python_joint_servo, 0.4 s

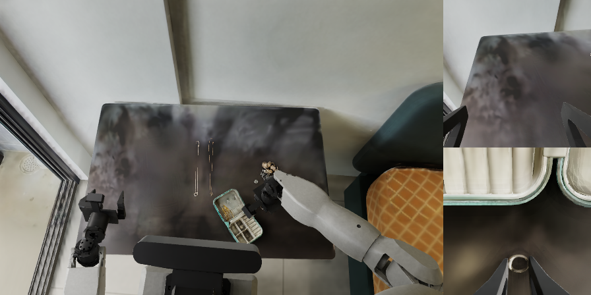R joints -41 -50 73 102 26 -9 73, 455 -173 13, -6 9 -99, 77 63 1, 19. L joints -37 8 16 -129 11 24 7, 412 346 160, 94 2 -34, 1 -100 -4, 89. Camera 63 -33 1276, 44 2 -90, 7 -100 1
right.servo_j([-0.710, -0.876, 1.268, 1.773, 0.458, -0.165, 1.278])
right.gripper.move(0.019)
left.servo_j([-0.640, 0.141, 0.284, -2.254, 0.195, 0.424, 0.126])
left.gripper.move(0.089)

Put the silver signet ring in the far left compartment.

right.servo_j([-0.725, -0.898, 1.249, 1.829, 0.442, -0.187, 1.321])
right.gripper.move(0.000)
